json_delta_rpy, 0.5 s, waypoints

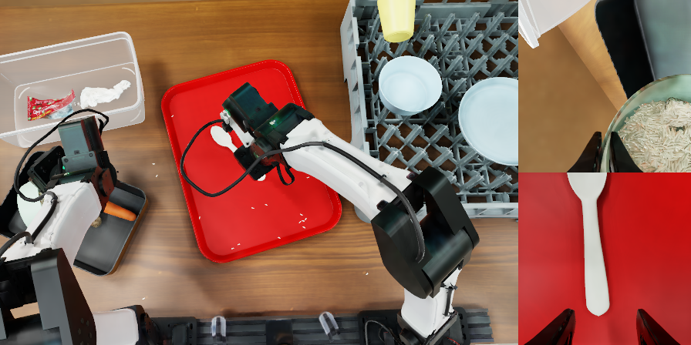R 331 26 75, 18 17 -97, 62 -79 -2, 40. L 290 441 114, 18 84 -52, -56 -35 -75, 7. Camera 40 23 891, 30 0 -95, -3 -100 -1

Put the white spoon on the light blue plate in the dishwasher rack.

{"right": {"position": {"x": 17.1, "y": 19.6, "z": 13.4}, "rotation": {"roll": 1.7, "pitch": -4.1, "yaw": 1.6}, "grip": 0.43}, "left": {"position": {"x": -2.9, "y": -2.1, "z": 18.1}, "rotation": {"roll": 24.0, "pitch": 1.3, "yaw": 11.0}, "grip": 0.00}}
